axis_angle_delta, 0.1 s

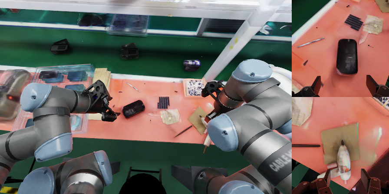R 288 -324 97, -14 -11 -98, 58 -82 0, 62. L 313 141 128, 27 -42 -87, -83 -55 0, 88. Camera 110 -25 673, 43 4 -90, 6 -100 -2

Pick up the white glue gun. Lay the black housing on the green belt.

right position: -0.6 -0.2 -3.1; rotation: -0.31 0.68 0.67 1.6; gripper: 6.2
left position: 0.0 -3.1 -4.8; rotation: -0.01 -0.02 -1.00 5.1
